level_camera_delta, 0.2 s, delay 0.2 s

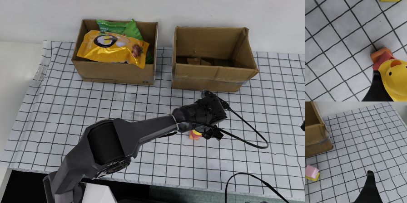R 425 490 173, 30 69 66, 92 -2 -40, 55. L 162 692 230, 8 99 13, 77 2 -63, 41. Camera 787, 1 90 43, 100 -1 0

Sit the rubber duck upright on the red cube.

R500500500500500500501 L499506500499499500524
